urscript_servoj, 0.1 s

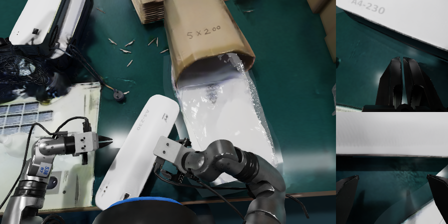R joints -49 -38 30 -34 99 84 -42, 211 -21 80, 27 47 -84, 89 -46 4, 77. L joints -25 65 -17 13 -23 -13 -66, 272 161 65, 21 -77 -60, -97 -7 -25, 4. Camera 107 -12 678, 38 -2 -92, -5 -100 0
servoj([-0.8624, -0.6569, 0.5290, -0.5875, 1.7321, 1.4682, -0.7264]) # right
rq_move(14) # right
servoj([-0.4417, 1.1393, -0.3049, 0.2203, -0.3928, -0.2355, -1.1472]) # left
rq_move(244) # left

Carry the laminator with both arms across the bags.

servoj([-0.9289, -0.5236, 0.7091, -0.4531, 1.7546, 1.4473, -0.8630]) # right
rq_move(16) # right
servoj([-0.5129, 1.0713, -0.3466, 0.3313, -0.2867, -0.4075, -1.1934]) # left
rq_move(246) # left
